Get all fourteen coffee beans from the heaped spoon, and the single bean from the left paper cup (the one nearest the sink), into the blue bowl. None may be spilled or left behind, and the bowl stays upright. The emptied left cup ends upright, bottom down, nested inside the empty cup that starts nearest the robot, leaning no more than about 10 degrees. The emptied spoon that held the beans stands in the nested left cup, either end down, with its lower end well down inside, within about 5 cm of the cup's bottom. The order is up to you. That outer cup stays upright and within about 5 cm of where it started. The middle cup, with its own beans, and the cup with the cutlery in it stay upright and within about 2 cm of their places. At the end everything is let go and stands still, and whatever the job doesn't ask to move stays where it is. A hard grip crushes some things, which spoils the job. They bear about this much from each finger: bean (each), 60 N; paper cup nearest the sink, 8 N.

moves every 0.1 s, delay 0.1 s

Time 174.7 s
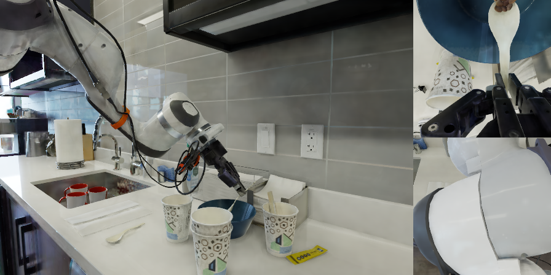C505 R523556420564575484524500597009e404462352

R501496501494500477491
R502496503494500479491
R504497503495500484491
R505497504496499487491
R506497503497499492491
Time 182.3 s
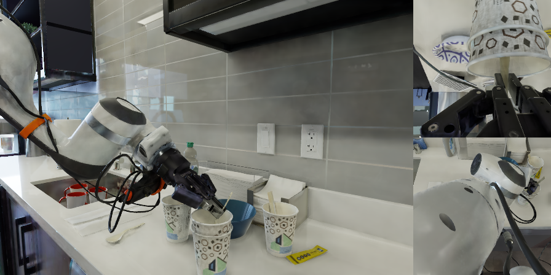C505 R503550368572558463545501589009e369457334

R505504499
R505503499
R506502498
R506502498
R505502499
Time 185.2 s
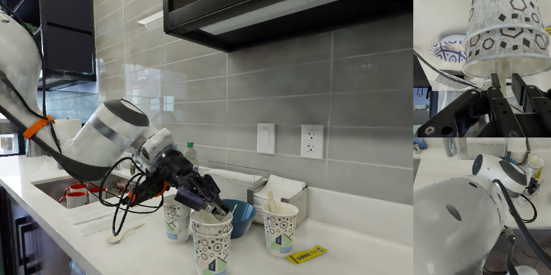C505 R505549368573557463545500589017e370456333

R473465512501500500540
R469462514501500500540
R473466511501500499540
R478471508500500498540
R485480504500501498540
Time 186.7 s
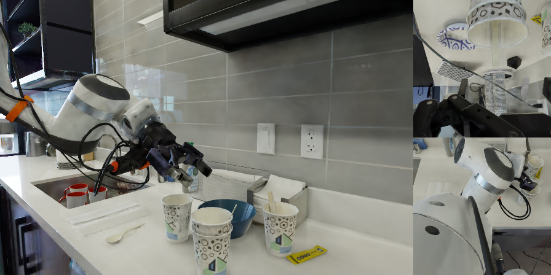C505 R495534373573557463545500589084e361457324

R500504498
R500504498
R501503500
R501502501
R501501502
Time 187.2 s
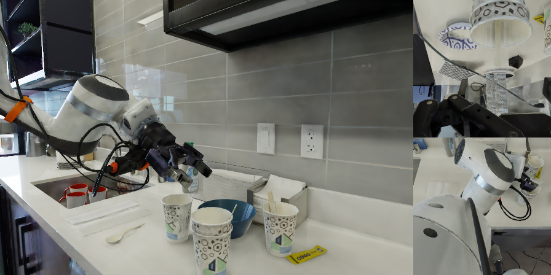C505 R495534372573557463546500589084e360457324

R501501502
R501501502
R501501502
R501501502
R501501502
R501501502
R501501502
R501501502
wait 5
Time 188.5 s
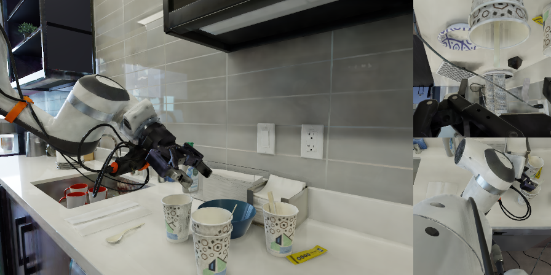C505 R495535372573558463545500589083e360457324

hold
hold
hold
hold
hold
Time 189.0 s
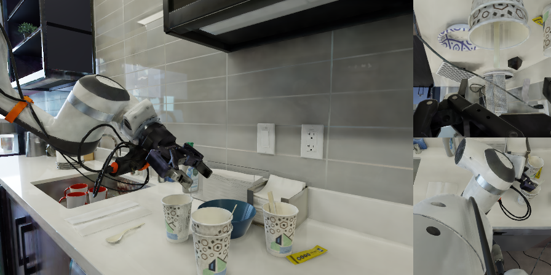C505 R495535372573558463545500589084e361457324

hold
hold
hold
hold
hold
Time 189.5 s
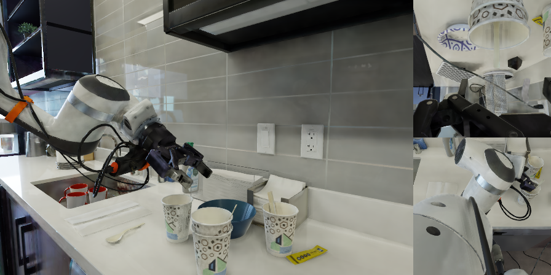C505 R495535372573558463545500589083e361457324

hold
hold
hold
hold
hold
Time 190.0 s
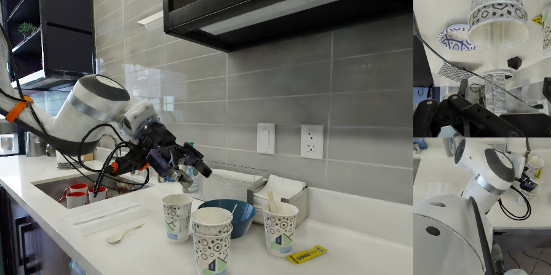C505 R495535372573558463545500589084e361457324

done
